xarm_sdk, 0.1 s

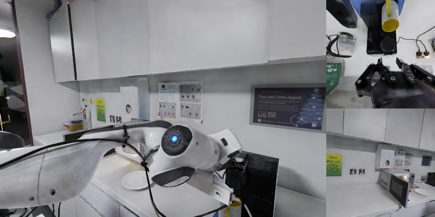R 468 -651 283, 86 -17 -49, 19 98 0, 53. Camera -101 -770 560, 80 58 -14, 58 -81 -2
arm.set_servo_cartesian([468.3, -651.4, 282.7, 180.0, 60.8, 169.0])
arm.set_gripper_position(518)

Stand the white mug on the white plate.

arm.set_servo_cartesian([467.6, -649.9, 278.3, 178.6, 58.9, 165.5])
arm.set_gripper_position(508)
